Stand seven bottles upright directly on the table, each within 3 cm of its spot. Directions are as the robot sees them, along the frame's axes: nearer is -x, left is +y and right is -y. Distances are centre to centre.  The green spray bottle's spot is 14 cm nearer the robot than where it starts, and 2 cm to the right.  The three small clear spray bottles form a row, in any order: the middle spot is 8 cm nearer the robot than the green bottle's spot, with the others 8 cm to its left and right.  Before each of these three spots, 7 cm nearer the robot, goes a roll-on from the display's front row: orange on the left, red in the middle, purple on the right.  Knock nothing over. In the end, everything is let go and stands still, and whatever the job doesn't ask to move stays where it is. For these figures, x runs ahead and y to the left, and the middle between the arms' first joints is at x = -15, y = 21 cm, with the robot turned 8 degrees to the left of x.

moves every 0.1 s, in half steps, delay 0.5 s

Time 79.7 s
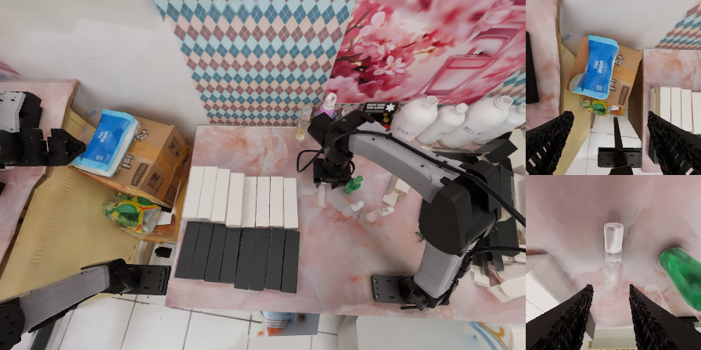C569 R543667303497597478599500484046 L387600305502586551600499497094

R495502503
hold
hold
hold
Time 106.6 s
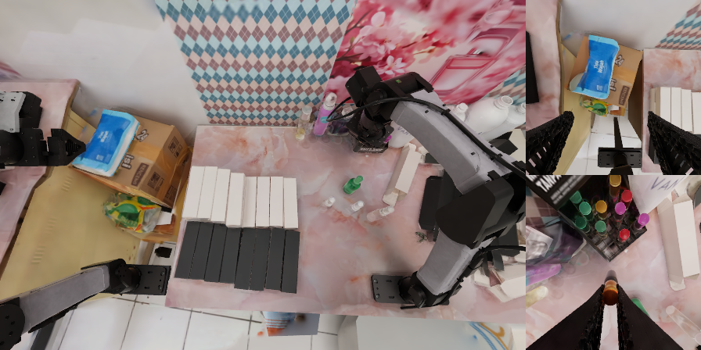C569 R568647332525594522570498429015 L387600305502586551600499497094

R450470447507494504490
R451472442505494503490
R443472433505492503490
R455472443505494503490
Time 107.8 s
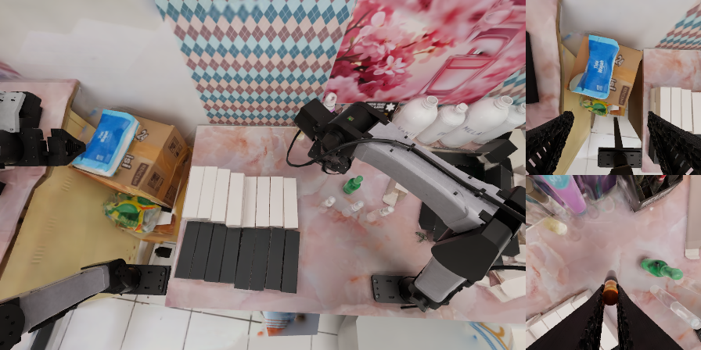C569 R539644312519594528584499447015 L387600305502586551600499497094

R484474396505488503490
R496478398503490503490
R502478428505496503490
R512484431505496505490
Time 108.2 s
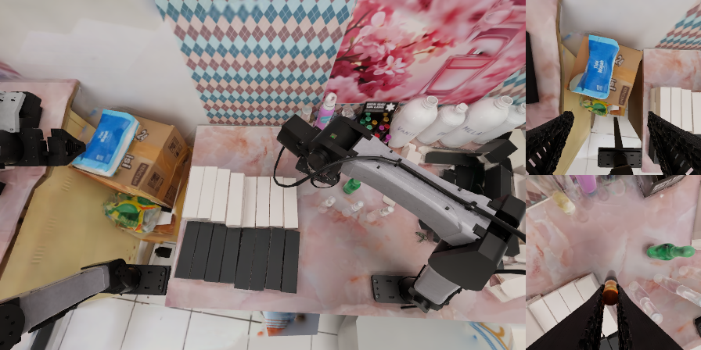C569 R531643304516594530588500453015 L387600305502586551600499497094

R526492424505494503490
R532496411505490505490
R534504420508488510490
R541514439509488513490
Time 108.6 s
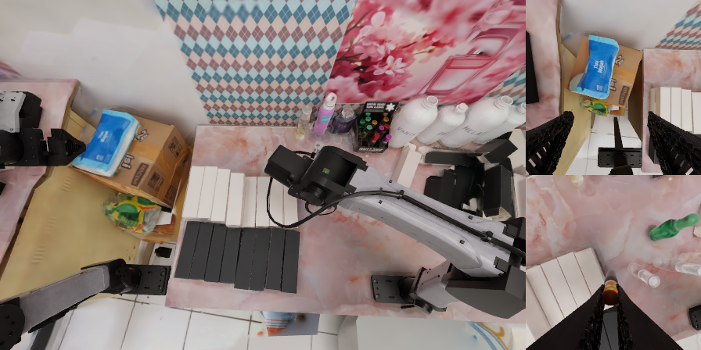C569 R527642289513594531593499462015 L387600305502586551600499497094

R548526451507490512490
R527542468507488514490
R507550483509488515490
R491552494507488514490
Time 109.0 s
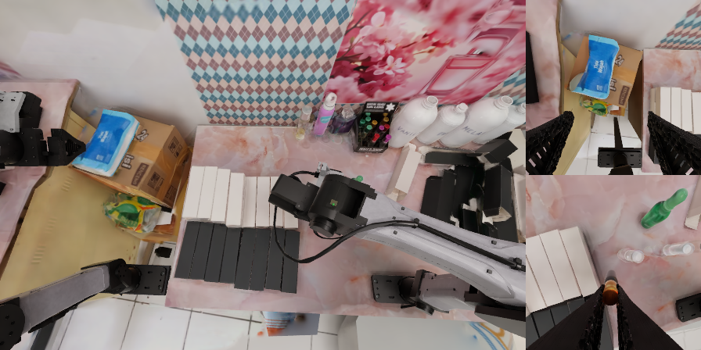C569 R532643277514594531595496470015 L387600305502586551600499497094

R485546496507488514490
R482534497508490517490
R485520496507490514490
R484514498507492514490
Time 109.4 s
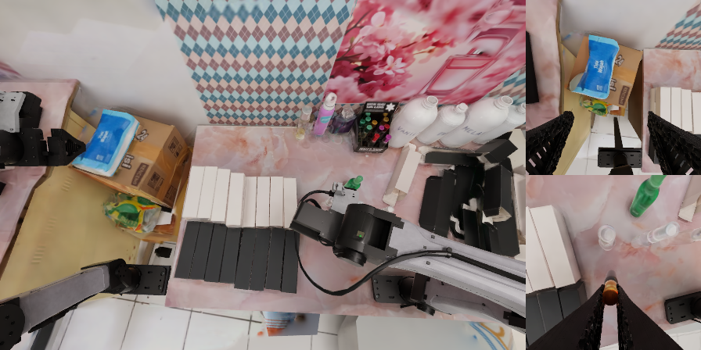C569 R541650270513594531596495474015 L387600305502586551600499497094

R486512498505494514490
R491514496505496512490
R493516494504496509490
R491516494504498509490
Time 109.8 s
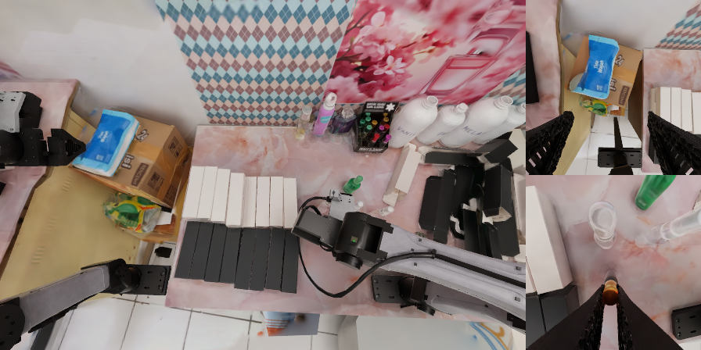C569 R541658270512594532597496477015 L387600305502586551600499497094

R491518494504498509490
R493516494504498509490
R496512493502498507490
R494508492502498507490
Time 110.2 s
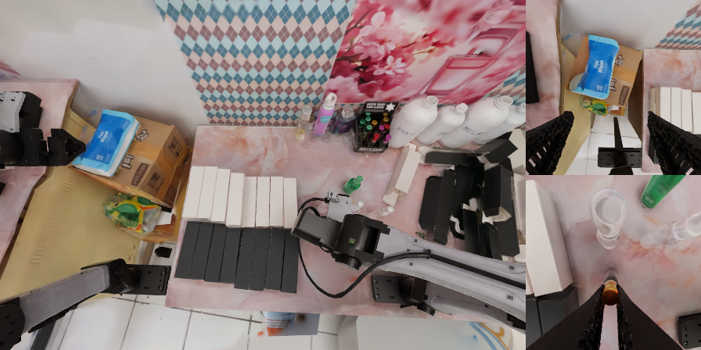C569 R540660270510594533598498478015 L387600305502586551600499497094

R494506492502498507490
R496506493502498507490
R496506493502498507490
R498506493500498506490
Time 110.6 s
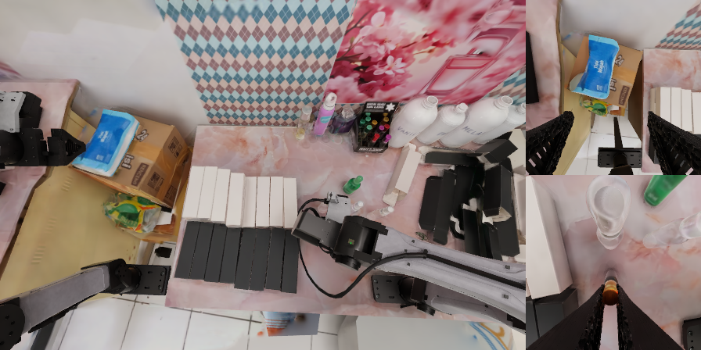C569 R540662270508594533598499478015 L387600305502586551600499497094

R498504493
R498504493
R498504493
R498504493
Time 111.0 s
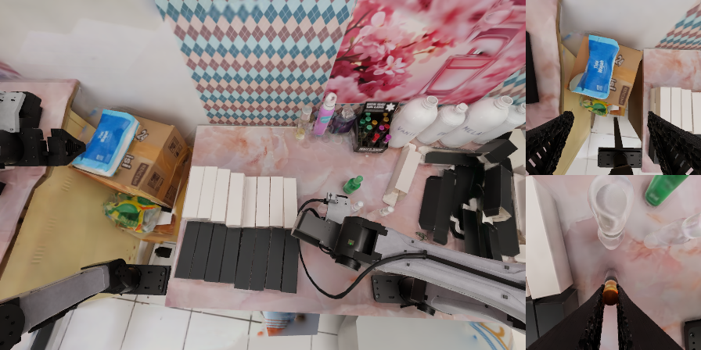C569 R540662270508594535598500479015 L387600305502586551600499497094

R498504493
R497504495
R497504495
R499504496
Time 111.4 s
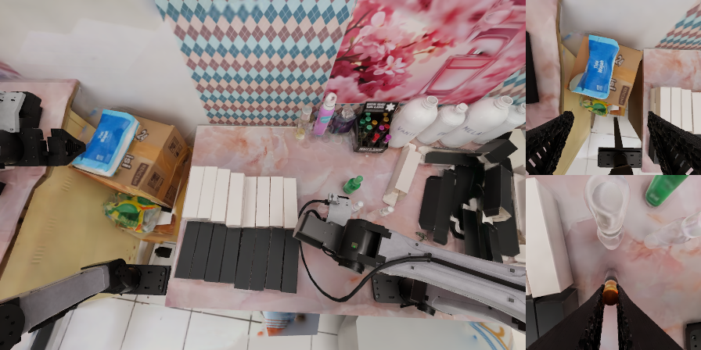C569 R540662270506593536598501479015 L387600305502586551600499497094

R499504496
R499504496
R499504498
R499504498
R499504498
R499504496
R499504496
R499504496
R499504498498500499516
R499504498498500499516
R499502498498500499512
R502496507
R504494509
R504494509
